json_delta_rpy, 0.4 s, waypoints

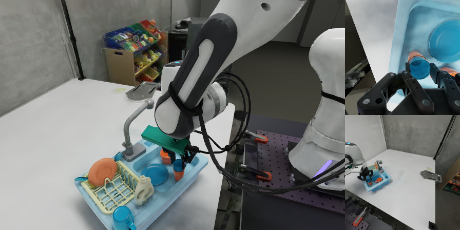R 416 102 125, -4 4 -100, 97 -26 -5, 41. Camera 289 549 640, 26 -78 -57, -95 -32 0

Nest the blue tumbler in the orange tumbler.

{"arm": {"position": {"x": -0.1, "y": 0.0, "z": 0.0}, "grip": 0.61}}
